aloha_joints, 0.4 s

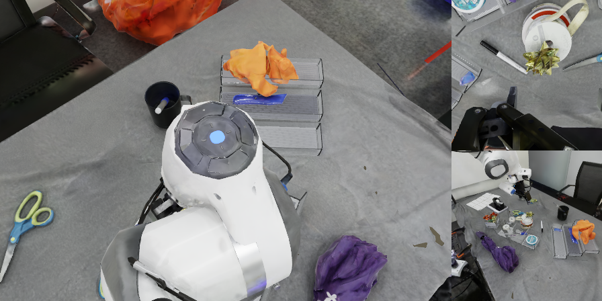R joints -20 16 6 -120 3 152 -17, 628 -153 220, 27 -2 -96, 1 100 -2, 87. Camera 425 -63 804, 35 -29 -89, -64 -77 0
[-0.344, 0.285, 0.097, -2.101, 0.044, 2.658, -0.305, 0.99]

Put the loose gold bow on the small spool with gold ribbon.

[-0.349, 0.271, 0.099, -2.118, 0.057, 2.635, -0.304, 1.00]
